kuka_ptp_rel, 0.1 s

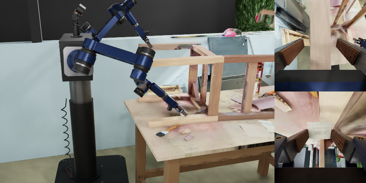R joints -25 54 -98 -164 -59 102, 607 -212 84, 74 7 -67, -9 100 0, 54. L joints -42 37 -103 84 -88 108, 461 215 423, 57 1 -82, 1 -100 0, 75. Torso joints 148. Base. Camera 98 -1853 842, 12 93 -34, 99 -13 0

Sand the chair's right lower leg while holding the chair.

R: PTP_REL {A1 1.88, A2 2.34, A3 4.87, A4 4.01, A5 1.93, A6 -3.04}
R: GRIP(50.4)
